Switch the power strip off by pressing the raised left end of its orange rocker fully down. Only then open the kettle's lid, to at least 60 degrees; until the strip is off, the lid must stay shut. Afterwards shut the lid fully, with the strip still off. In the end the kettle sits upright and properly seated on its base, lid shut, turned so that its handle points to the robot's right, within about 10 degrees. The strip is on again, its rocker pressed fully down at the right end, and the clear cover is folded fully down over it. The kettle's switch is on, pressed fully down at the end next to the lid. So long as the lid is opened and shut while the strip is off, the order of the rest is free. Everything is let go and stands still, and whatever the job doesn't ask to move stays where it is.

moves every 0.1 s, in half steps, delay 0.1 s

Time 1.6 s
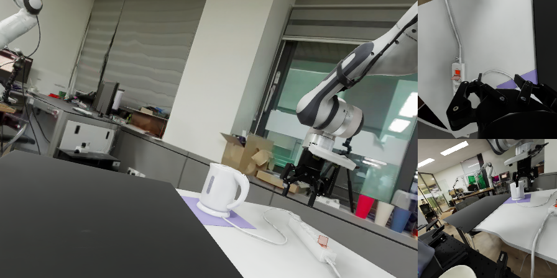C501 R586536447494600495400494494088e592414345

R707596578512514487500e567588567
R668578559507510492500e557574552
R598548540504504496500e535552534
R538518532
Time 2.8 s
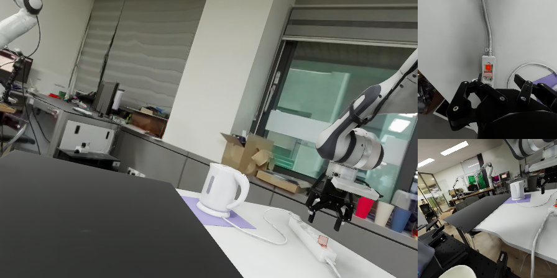C501 R614549457500600501400500500088e600425354

hold
hold
hold
hold
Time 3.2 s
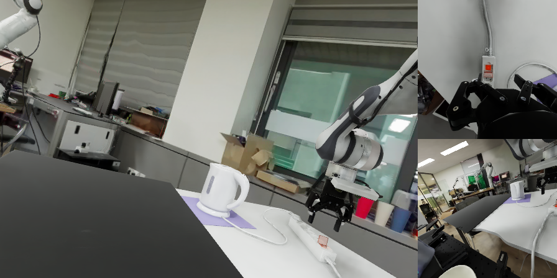C501 R614549457500600501400500500088e600425354

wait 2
R483516497500502500500
R467532496
R455550496500506500500
R452558497502506499500
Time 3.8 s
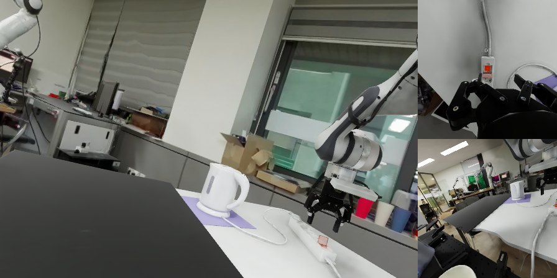C501 R613551457500600500400500500088e600426355

R461548502504508498500
R475546504504508498500
R487540504504508498500
R492534506505508497500
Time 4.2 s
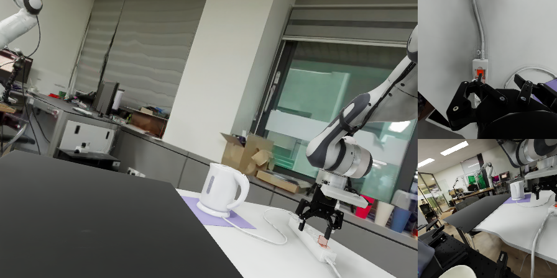C501 R608559455499600498400499500088e598430357

R496530509506508499500
R495528512506506499500
R495526512506506499500
R495518512505506497500
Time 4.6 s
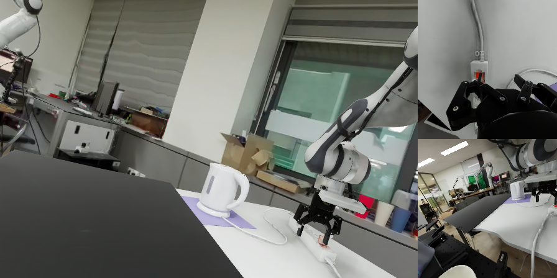C501 R608562455500600498400500500088e598431358

R495518512504506498500
R495518512504506498500
R495520512504506500500
R494518510506506499500
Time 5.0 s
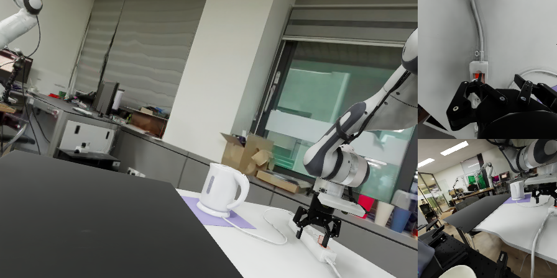C501 R608564455500600498400500500088e598433359

R494514510506506499500
R496512509504506500500
R495510507504506498500
R495510507504506498500
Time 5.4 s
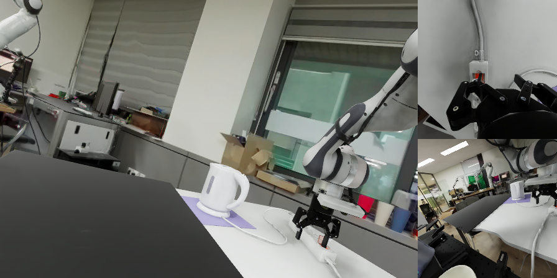C501 R608565456500600499400500500088e598433359

R495510507504506498500
R495510507504506498500
R496510504
R498510501
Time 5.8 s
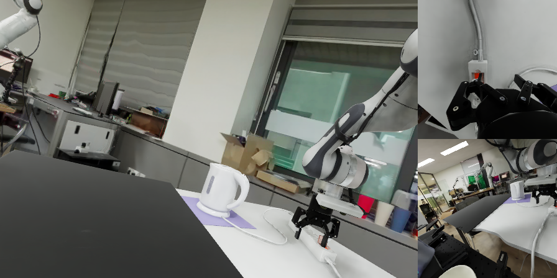C501 R607565457500600500400500503088e598434359

R499510498
R501508497
R501508497
R501508497
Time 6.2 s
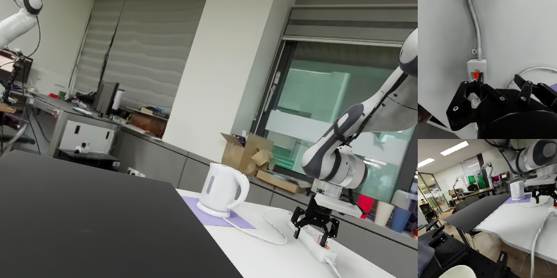C501 R607565457500600501400500503088e597433359

R501508497
R501508497
R501508497
R501508497
R501508497
R502480495
R502452495
R500422496
R497394495501500502500
R478374500500508504500
R459368498500514509500
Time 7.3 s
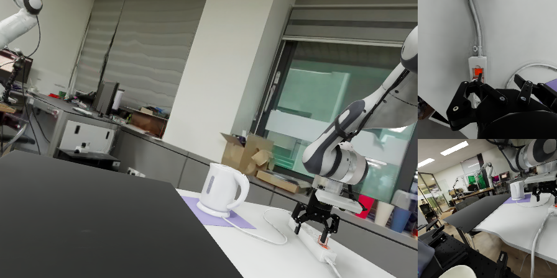C501 R607558460500600503400500504088e597431358

R429376506501524515500
R408386512502530521500
R394396517504536525500
R393402522502536526500
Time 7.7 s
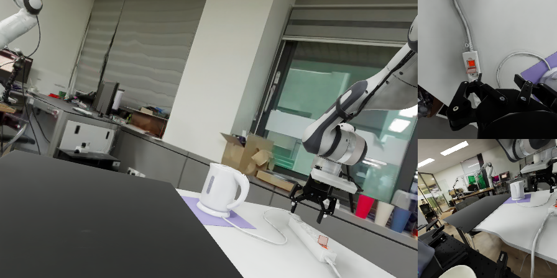C501 R598546464495600507401494515088e595426355

R395404523502538526500
R397402527504538525500
R399402526504538525500
R399400526504538525500
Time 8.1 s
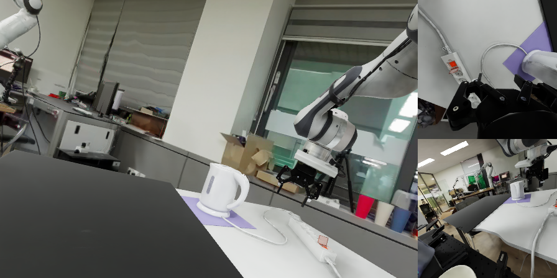C501 R582536470486598512407483533088e592424354

R400400528504536527500
R402400529506536526500
R408408526505534524500
R413414523506532521500
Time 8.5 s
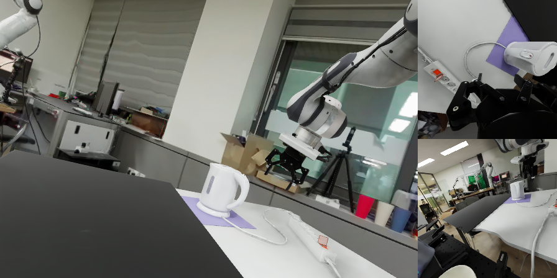C501 R566525477477595520419470551088e588422352

R429428515504524518500
R427434510506520517500
R421436508506518517500
R430440504505516515500
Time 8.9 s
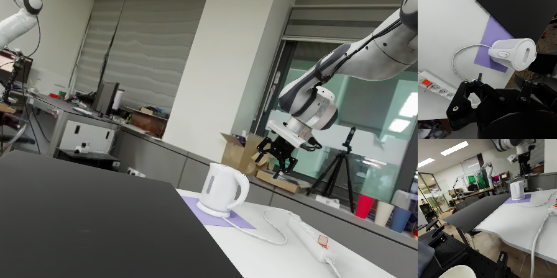C501 R555519481474593526428463559088e584422352

R421444499504510513500
R422448496504508513500
R423452494504506512500
R447458493503504510500
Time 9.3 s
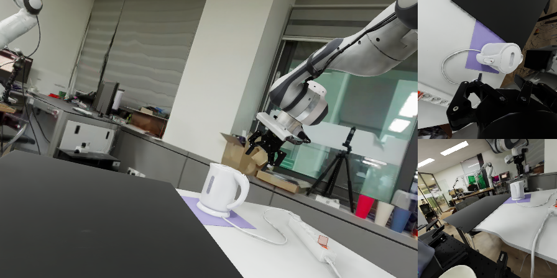C501 R543515482471591530433458561088e581421351

R455462491502502508500
R462464492502500508500
R463466494502500508500
R465466493501500506500
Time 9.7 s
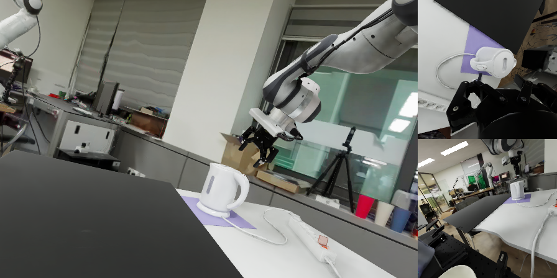C501 R537514482470590531434456561088e579421351

R468468494501500506500
R470468495501500506500
R473470496501500506500
R476472496501500506500
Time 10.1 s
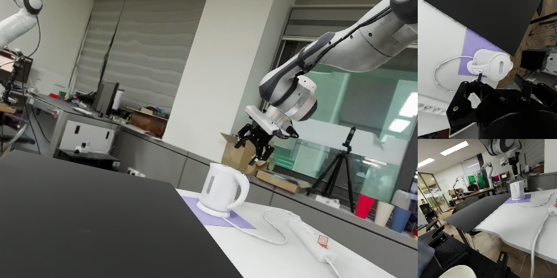C501 R533513481469589532434455561088e578421351

R476472496501500506500
R480472496
R486474498
R490474498
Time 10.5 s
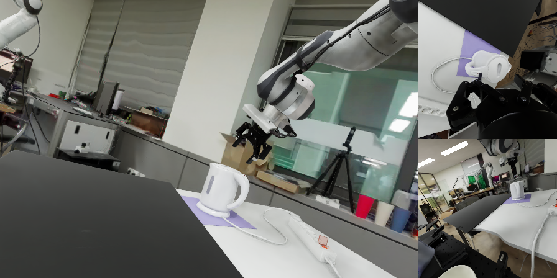C501 R531513481468589532435455561088e577421350

R493476499
R493476499
R493476499
R494478496
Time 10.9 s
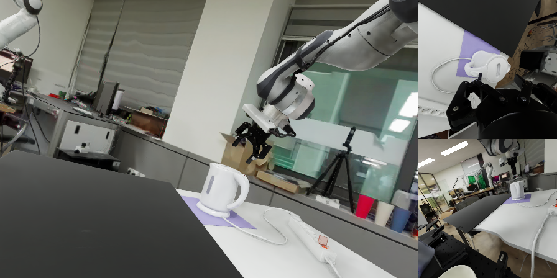C501 R530512481467589533435454561088e577421350

R497482495
R500488491
R503492492
R504496489
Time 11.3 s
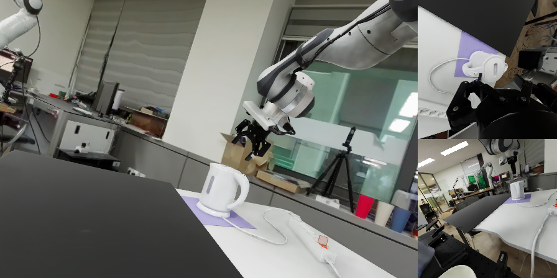C501 R529510482466588533436453561088e577421350

R504500489
R504502491
R504502491
R504502494
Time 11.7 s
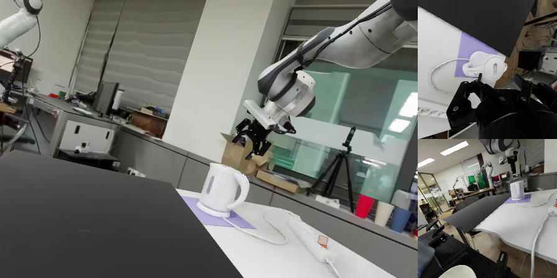C501 R529510482466588533436453561088e577421350

R502502495
R500502496
hold
hold
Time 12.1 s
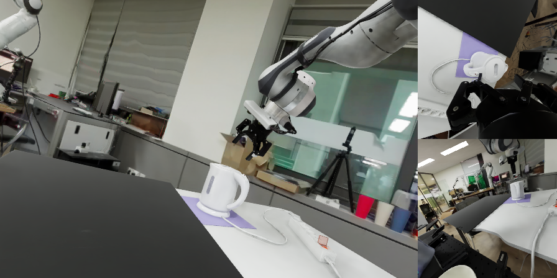C501 R530510481466588532436453561088e578420350

hold
hold
hold
R510518502503500501500
R519538502
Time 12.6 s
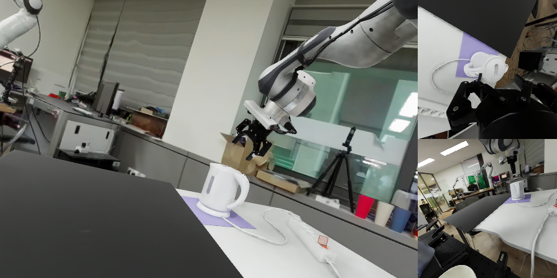C501 R530510480466589532435454561088e578420350

R526554503504502504500
R530560505506502504500
R521548510506502504500
R510546515506502504500
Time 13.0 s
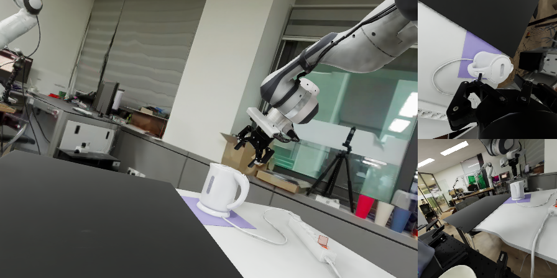C501 R534517479465588532436453560088e580421350

R501542520506502504500
R496538520505502502500
R490534525
R487528529
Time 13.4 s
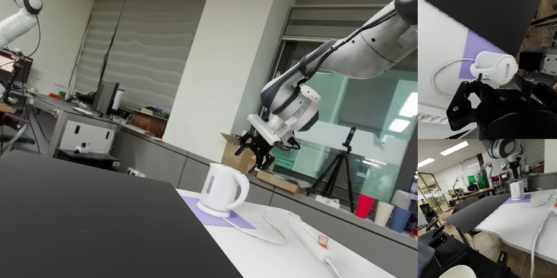C501 R535521479464588532436452560088e580422351

R485524532505502502500
R481520538505502502500
R479516542505502502500
R478516545507502501500
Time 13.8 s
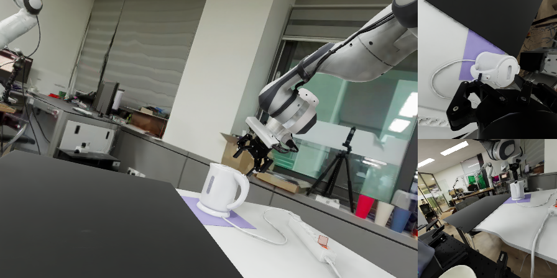C501 R534523479464588532436452560088e580423352

R481516543506502499500
R484514539
R487512536
R490512534
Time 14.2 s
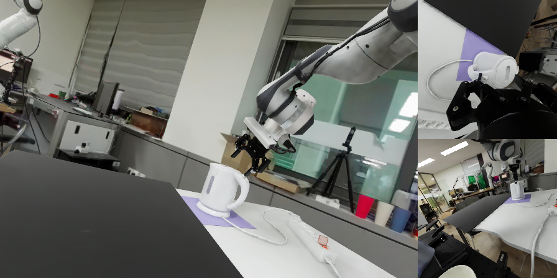C501 R532523480463587532436451559088e580425353

R492512533
R493512530
R495510530
R496504524
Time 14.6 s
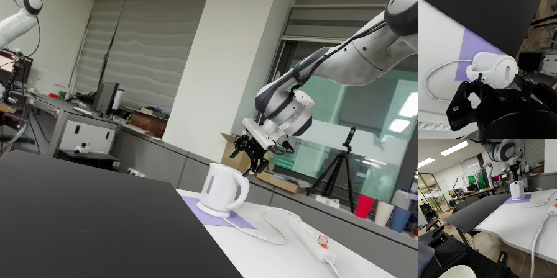C501 R532524482463587533436451559088e579426354

R499502516
R502504508
R502504504
R503504501
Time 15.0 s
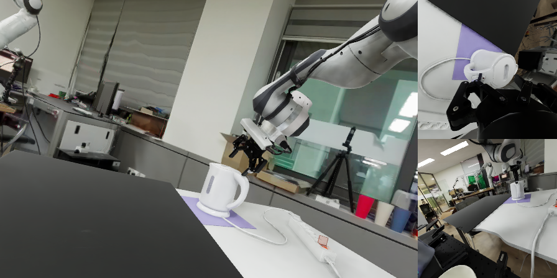C501 R531524484464587535436450559088e578428355

R502504499
R502504499
R501504497
R501504497
R501504497
R501504497
R501504497
R501504497
R502490495502496504500
R500478491504494507500
R492474475507494505500
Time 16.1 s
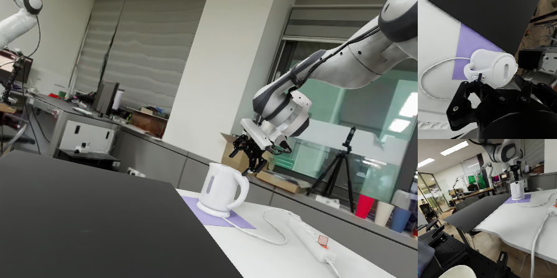C501 R531524485464587535437450559088e578428355

R483470457510496506500
R479478441513498504500
R475486428516500505500
R483504430515500504500
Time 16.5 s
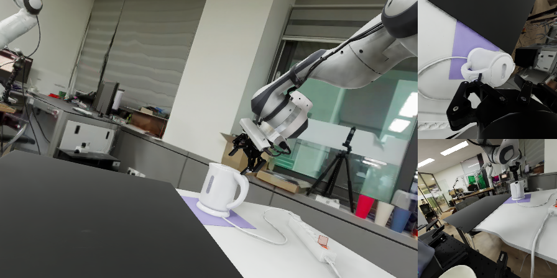C501 R530523485464583542439445556088e578427354

R493524436513502504500
R513526460516504496500
R530516485519506493500
R535500498520490490500
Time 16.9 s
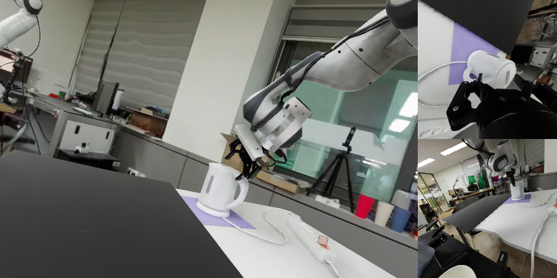C501 R528529481466578552441439553088e579426354

R533492504519470488500
R532484506520456490500
R538480513521450489500
R538480519522448491500
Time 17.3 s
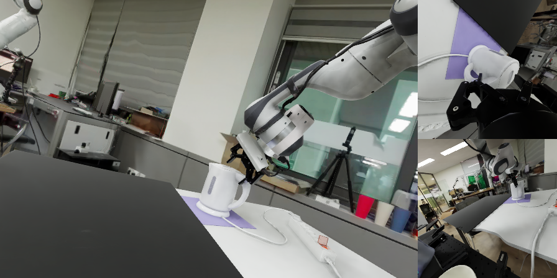C501 R532531482462575554431438538088e585428356

R531482522524446490500
R518482527524444495500
R510482529525442496500
R504482531524442499500
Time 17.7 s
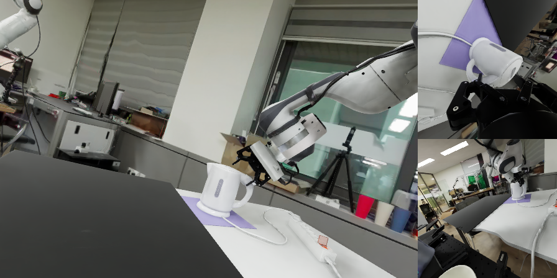C501 R537531486454572552423439517088e597433359

R503482532525442501500
R499482534526442503500
R494482537527442504500
R489478532523448506500
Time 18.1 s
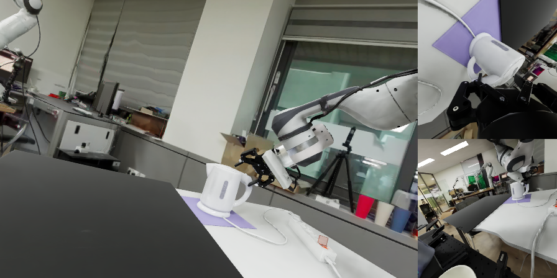C501 R540532490441567545422439488088e608443361

R486472530519454506500
R482468522513460504500
R479464517511464504500
R480458510508474503500
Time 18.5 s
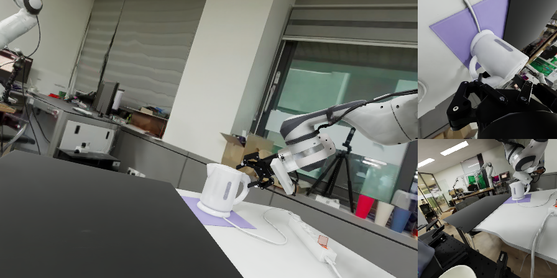C501 R540533493433564538426438474088e611451363

R482454504508484503500
R484448495507494501500
R485442487507498501500
R486426485510498493500
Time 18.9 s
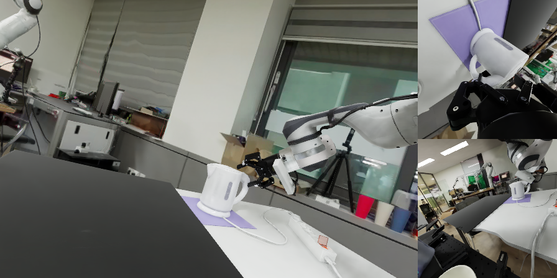C501 R541533495431563536427438471088e611453364

R488412477510498488500
R487400469511496481500
R485392465509494478500
R467408456510494470500
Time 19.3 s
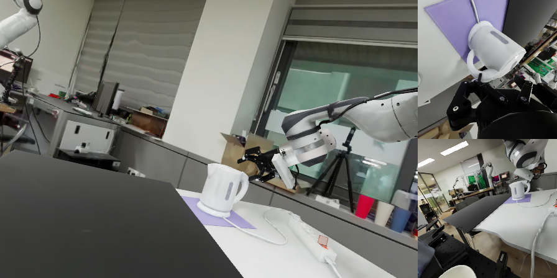C501 R539524497434563542425442469088e609448363

R452430453509494464500
R433456451509496464500
R423470453508496467500
R446476460505496475500
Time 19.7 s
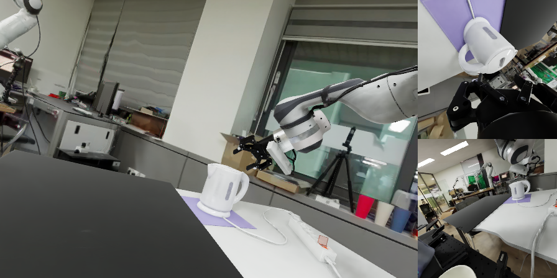C501 R532519494441568544419452466088e604441361

R457478468504498480500
R468476476504498485500
R472476480503498487500
R479474481502498490500
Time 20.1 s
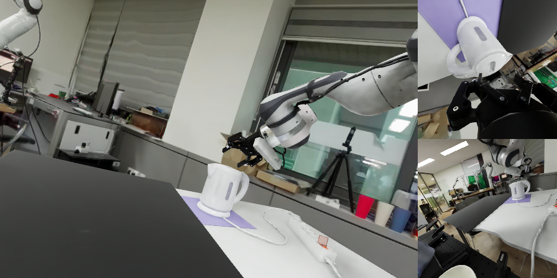C501 R523520493445570545416458465088e597438361

R479470484500498491500
R480468487500496491500
R481466489501496493500
R479466488501496493500
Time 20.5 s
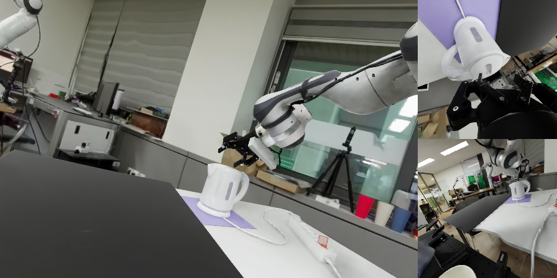C501 R520521492447571546416459465088e594438362

R479468490501496493500
R479470490501498493500
R478470491501498493500
R482468491502498495500
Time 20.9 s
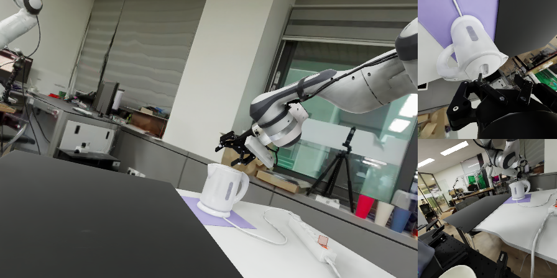C501 R517521492447572546415460465088e591439362

R489468492
R496466493
R501468493
R501468493
